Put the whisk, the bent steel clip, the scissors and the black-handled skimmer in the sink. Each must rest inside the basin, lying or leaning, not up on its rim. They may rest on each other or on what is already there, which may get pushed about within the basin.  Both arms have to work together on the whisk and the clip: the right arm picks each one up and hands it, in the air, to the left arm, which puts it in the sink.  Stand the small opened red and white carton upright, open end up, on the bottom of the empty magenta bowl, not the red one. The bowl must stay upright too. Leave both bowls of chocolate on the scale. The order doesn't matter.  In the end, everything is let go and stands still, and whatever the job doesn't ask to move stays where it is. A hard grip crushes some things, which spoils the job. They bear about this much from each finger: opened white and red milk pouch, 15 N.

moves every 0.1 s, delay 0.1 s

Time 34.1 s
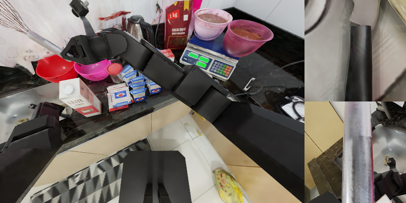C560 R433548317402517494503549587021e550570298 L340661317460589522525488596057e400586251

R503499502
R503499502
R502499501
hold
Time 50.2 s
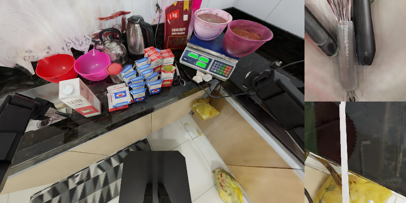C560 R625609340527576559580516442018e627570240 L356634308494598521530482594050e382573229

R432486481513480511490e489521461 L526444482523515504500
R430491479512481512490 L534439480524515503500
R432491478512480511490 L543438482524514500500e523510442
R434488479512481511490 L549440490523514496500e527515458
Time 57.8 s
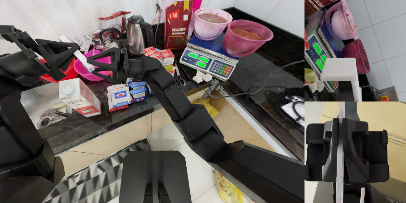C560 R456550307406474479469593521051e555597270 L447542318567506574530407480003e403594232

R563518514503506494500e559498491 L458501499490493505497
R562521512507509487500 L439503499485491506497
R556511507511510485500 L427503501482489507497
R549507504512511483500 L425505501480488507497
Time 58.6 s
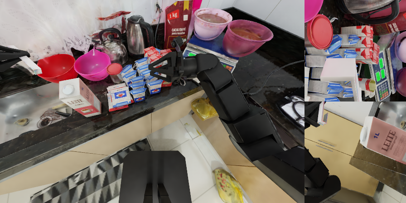C560 R498562315401512502512589545051e595589264 L404548317546548575543414529003e378569222

R547503504513510483500 L439544497479490508497
R550508505512511482500 L444550498481491509497
R552509505512511482500 L457562496481494507497
R552511504512511482500 L463567495482494507497
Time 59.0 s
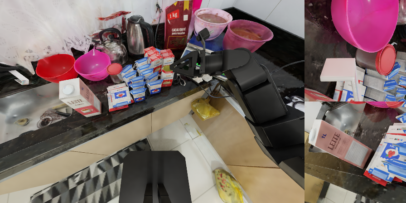C560 R518564319409534522540572556051e611580258 L381565316530570565547430553003e371557216

R553511505511511482500 L468569495484495508497
R554511505511511482500 L471569495485496507497
R556511506511511482500e527478468 L472571494484496506497
R557512505510511482500e524478466 L472571495485495506497
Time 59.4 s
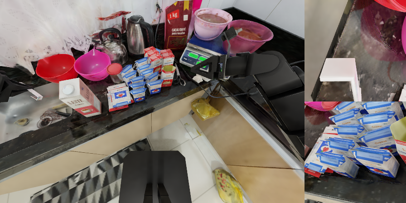C560 R539568323425550544566547559051e625570248 L369591315518584551551447568003e371556217

R558513506510512483500 L473566498487495506497e507515520
R560513506511511482500 L476566499488495504497e510521523
R559513506510511483500 L481571499489494501497
R557515507508511484500 L478572497488494503497
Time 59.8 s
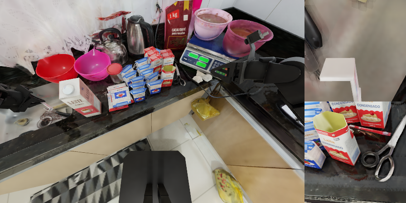C560 R565572327449555566584515552051e634560235 L358620314506593535552467579003e374561226

R544514506505509488500 L479568497489494502497
R531511503502507492500 L482565497491494502497
R515506502500504497500 L489557496493495501497
R507506500 L495551495495496499497
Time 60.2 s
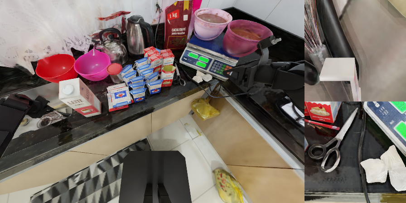C560 R576574329461556573589501546051e637555229 L351642314500597526549477584003e378567236

R505504501 L497541497498498499497
R504504501 L498535497498498499497
R504504501 L499525496
R504504501 L501517498
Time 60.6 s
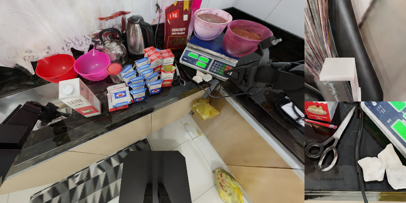C560 R576574329462556574589501545051e638554229 L350657313500597524548479585003e383572243

R503503500 L500507501
R501502499 L500502502
L501499503500500500531
L502499503500500500531
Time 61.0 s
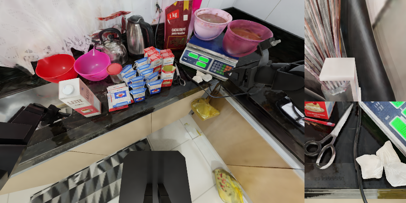C560 R577576329463557573590501544051e638554228 L350660312501597523546480586006e384572246

L502499504501500500524
L503499504501500500505
L503499503
L503499503
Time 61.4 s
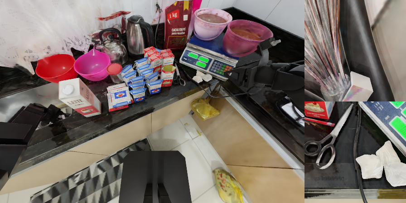C560 R577576329463557573590501544051e638554228 L350660313500597523546480586032e384572246

L501498503
L501498501
hold
hold
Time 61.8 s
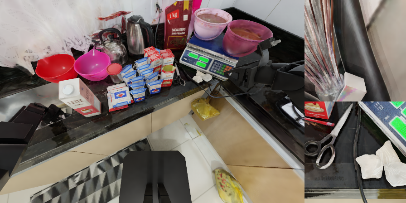C560 R577576329463557573590501544051e638554228 L350660313500597523546479586032e384572245

hold
L500490499
L500481499
L499458501
L493438497502501501500
L493421502508506503500
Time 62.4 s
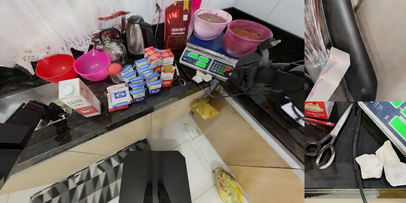C560 R578576329463557573590501544051e638554228 L353650313502598521545480587032e381570239

L501418506511509502500
L512423503514513501500
L517425502517515501500e487480457
L518425498517516502500e490482458
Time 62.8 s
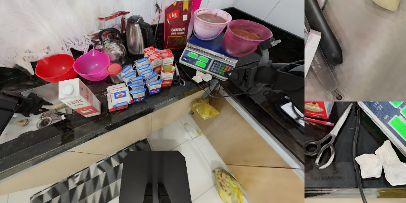C560 R577576329463557573590501544051e638554228 L356625314506594535554468578032e374562227

L520424501517515501500
L524425502516514502500
L526426504515514503500
L537432505514514502500
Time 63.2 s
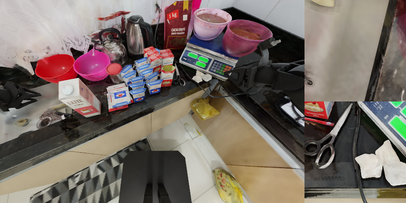C560 R577576329463557573590501544051e638554228 L364599314514584553567453557032e372558214

L541436506513512503500e500496494
L550441508510511502500
L554446511509510502500
L559447515509510503500
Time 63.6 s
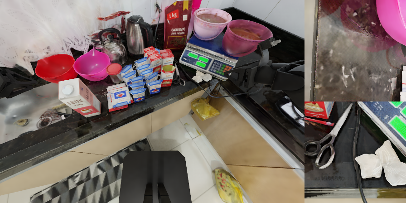C560 R577576329463557573590501544051e638554228 L380579316521576561574447541032e372556212

L562451514508510504500
L564454513508510504500e495490538
L564456512507510504500e497490545
L564457513507510505500
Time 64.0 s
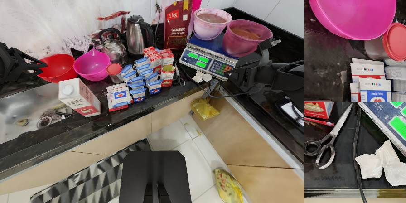C560 R577576329463557573590501544051e638554228 L403563322525571566578445529032e370554225

L564460513507510505500
L566467513507512507500
L569473514506514507500
L573483514504516507507
